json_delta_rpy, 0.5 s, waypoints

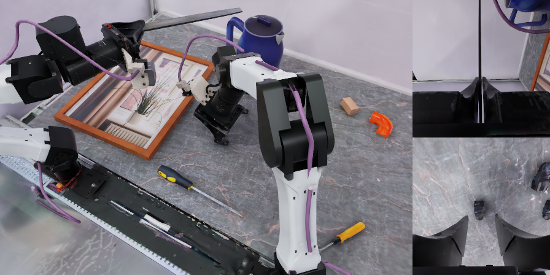R 296 13 43, -1 33 -94, 100 1 -1, 47. L 266 206 321, 94 -35 0, 0 0 -100, 5. Camera -205 -227 716, 54 31 -78, 50 -87 0

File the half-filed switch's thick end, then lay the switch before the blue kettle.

{"right": {"position": {"x": -3.4, "y": -0.1, "z": -20.9}, "rotation": {"roll": -0.2, "pitch": 0.2, "yaw": -0.3}, "grip": 0.57}, "left": {"rotation": {"roll": -0.2, "pitch": 0.2, "yaw": 0.1}, "grip": 0.00}}
